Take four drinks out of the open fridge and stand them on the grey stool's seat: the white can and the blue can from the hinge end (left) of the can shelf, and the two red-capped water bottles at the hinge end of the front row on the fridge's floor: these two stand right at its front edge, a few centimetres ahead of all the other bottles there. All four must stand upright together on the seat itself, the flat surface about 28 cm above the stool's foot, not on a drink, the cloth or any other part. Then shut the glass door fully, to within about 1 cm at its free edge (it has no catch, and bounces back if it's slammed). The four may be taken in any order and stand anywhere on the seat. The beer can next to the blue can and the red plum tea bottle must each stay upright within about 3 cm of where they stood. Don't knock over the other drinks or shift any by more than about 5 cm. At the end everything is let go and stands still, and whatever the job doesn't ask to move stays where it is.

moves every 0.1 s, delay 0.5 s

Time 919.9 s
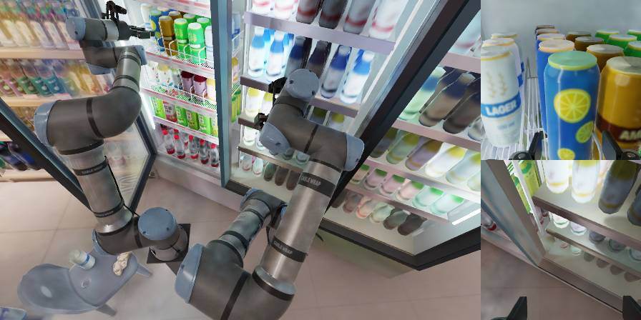C552 R539646402495588547600503506087 L405617527554532577582499443061

L506500508
L503500505500499500460
L502500503500499500460
L501500502500499500460
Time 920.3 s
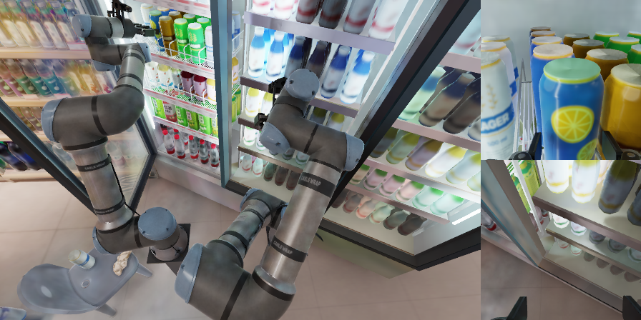C552 R539646402495588547600503506087 L408617532556532576581500441061

hold
L500500501500500500460
L500500500500500500460
L500500500500500500460
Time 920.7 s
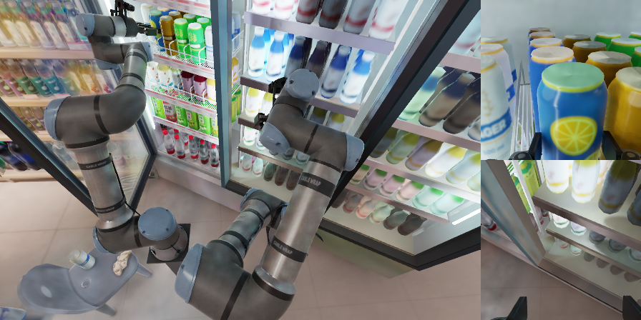C552 R539646402495588547600503506087 L410617534556532576581500441061

hold
L499491498
L498483497
L497472495
